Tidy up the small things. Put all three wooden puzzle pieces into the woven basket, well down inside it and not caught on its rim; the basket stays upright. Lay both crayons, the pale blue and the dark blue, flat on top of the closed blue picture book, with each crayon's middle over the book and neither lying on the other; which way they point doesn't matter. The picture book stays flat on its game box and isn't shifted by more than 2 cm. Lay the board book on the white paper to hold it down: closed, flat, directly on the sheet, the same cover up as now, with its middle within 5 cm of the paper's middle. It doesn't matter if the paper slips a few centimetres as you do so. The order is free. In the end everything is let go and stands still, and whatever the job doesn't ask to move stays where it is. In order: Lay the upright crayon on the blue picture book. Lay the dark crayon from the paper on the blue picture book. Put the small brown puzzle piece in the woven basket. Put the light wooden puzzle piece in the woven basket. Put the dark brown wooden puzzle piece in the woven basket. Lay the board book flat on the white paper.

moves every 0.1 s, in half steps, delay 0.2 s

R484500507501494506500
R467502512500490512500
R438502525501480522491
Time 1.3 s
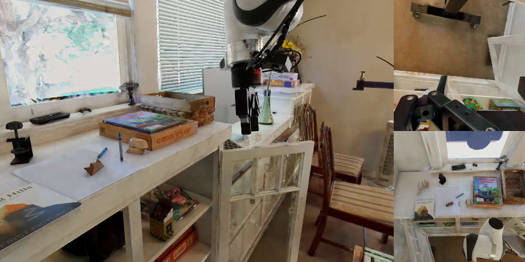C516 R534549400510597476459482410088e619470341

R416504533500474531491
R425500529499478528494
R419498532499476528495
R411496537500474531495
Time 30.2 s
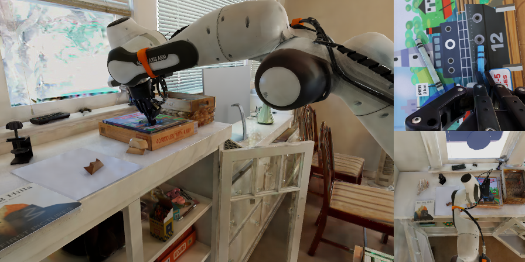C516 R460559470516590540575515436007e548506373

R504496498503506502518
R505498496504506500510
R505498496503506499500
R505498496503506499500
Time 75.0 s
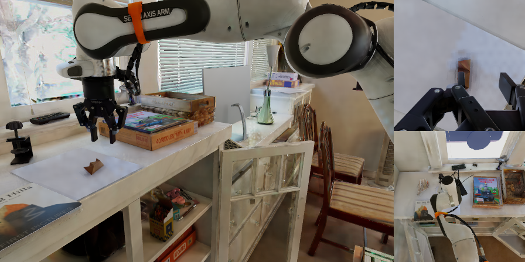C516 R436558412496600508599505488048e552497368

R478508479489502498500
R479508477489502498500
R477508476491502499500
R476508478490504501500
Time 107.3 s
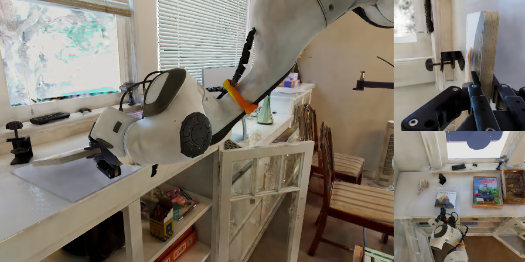C516 R434559396426533559525595479016e577476350

R471508520
R471506520
R471502517501498506490
R471496517501498506490
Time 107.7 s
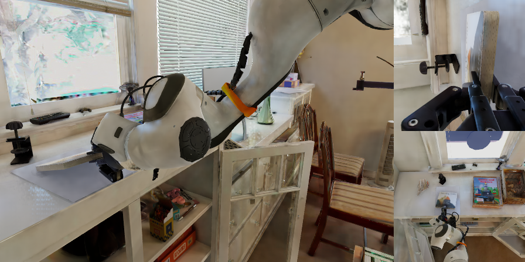C516 R434562397427534559527594480016e576477351

R470496514501498506490
R470496514501498506490
R471496513501498506490
R471496513501498506490
R474496512
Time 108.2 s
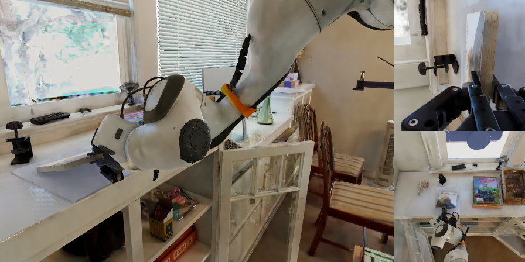C516 R434562398426533559526594480016e575477351

R480494506
R487494502
R495496497
R501496494
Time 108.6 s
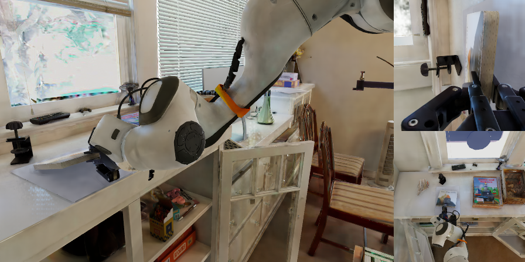C516 R430562400426531559525595481016e573478352

R503498495
R507498497
R506498499
R506498501
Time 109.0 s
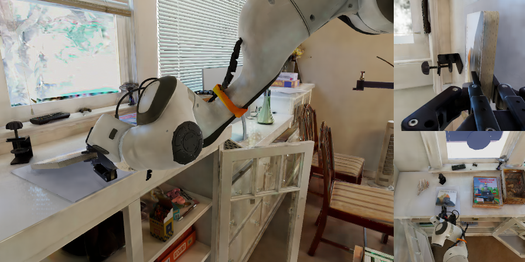C516 R430561399425531558524595481016e572478352

R506502501496502495514
R506506501494502491508
R503510502487502483518
R503516502484502476511
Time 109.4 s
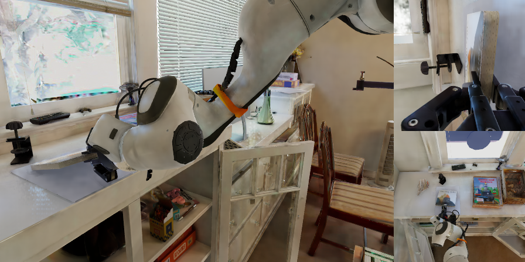C516 R430562399425532558525595479023e572478352

R503522502481500470516
R503530502479500466508
R506536499479500466509
R505540496478498467500
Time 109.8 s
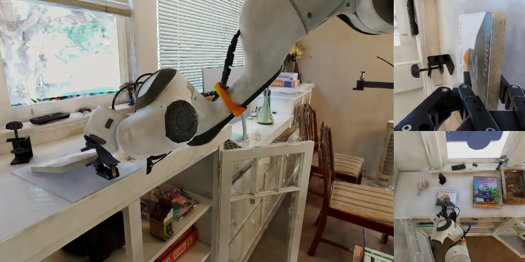C516 R431563399430546555535589470042e572479353

R507542493481498470500
R510542492482498472500
R515538488486498477500
R521534485490498482500
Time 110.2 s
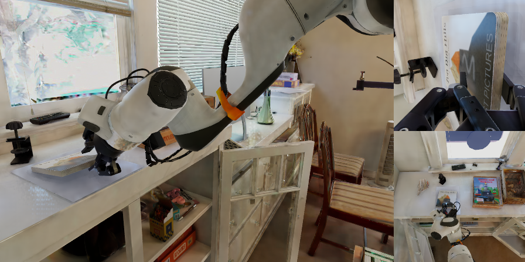C516 R431565399437560550546580461044e572479354

R532532480494496487500
R539528475495498490500
R552508469496498491500
R561488462498500492500
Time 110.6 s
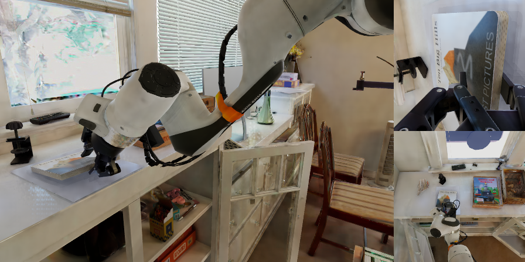C516 R432567397440564547550576459044e573478354

R571452457498500492500
R580424455498502492500
R587414458501502491532
R592414458502504489532
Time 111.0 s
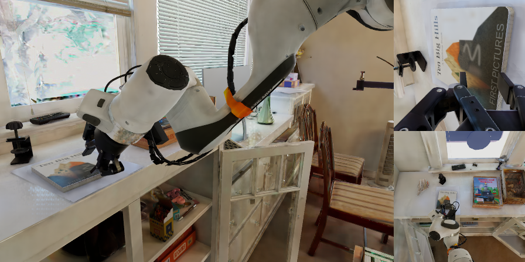C516 R436557391438564545550577459045e582475352

R585440466500504488540
R576466472498504487532
R559500480498502487523
R545522488497502486515
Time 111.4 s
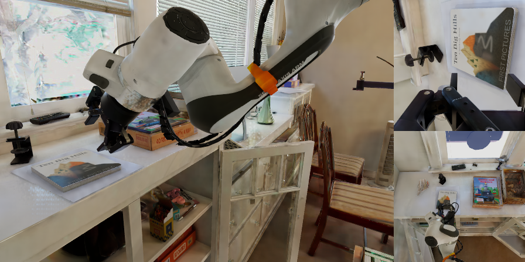C516 R443542387437563546548578460073e592471348

R535536493497502486506
R529538495497504486500
R526538495498504487500
R524534496498504487500
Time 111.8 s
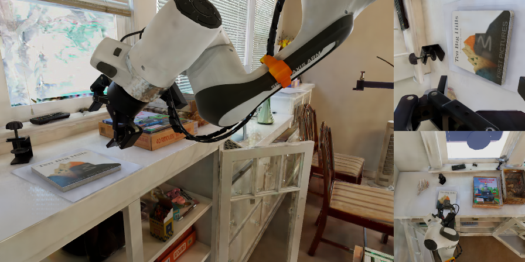C516 R445541386438563546549577460088e596470347

R520528494497502489500
R514516497497500493500
R509506501
R505500503
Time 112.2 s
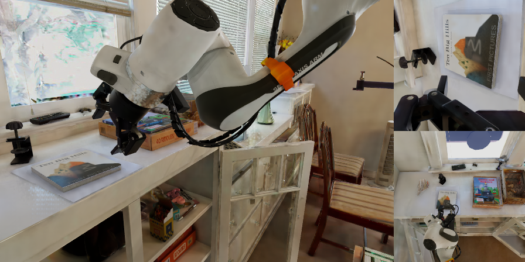C516 R448545385442567546553574459088e596470347

R502498504
hold
hold
hold
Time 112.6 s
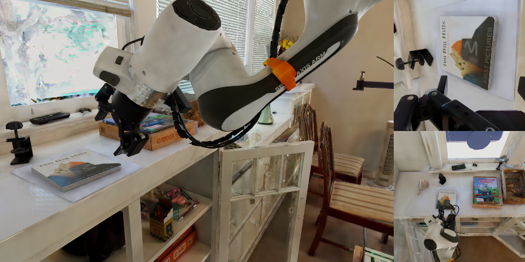C516 R449545385442567546553574458088e597470347

hold
hold
hold
hold
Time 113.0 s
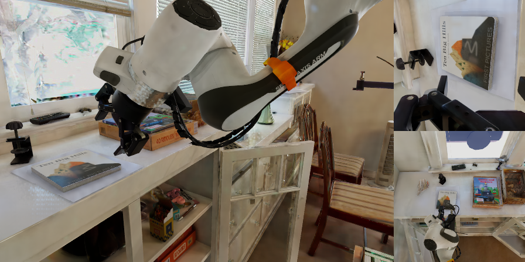C516 R449545385442567546553574458088e597470347

hold
hold
hold
hold
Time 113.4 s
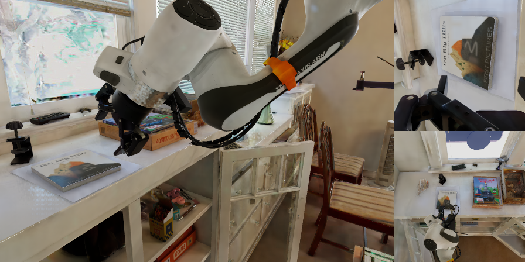C516 R449545385442567546553574458088e597470347

hold
hold
hold
hold
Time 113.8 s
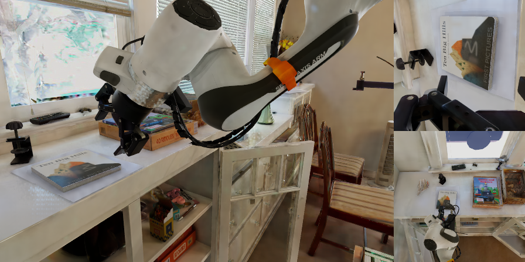C516 R449545385442567546553574458088e597470347

done
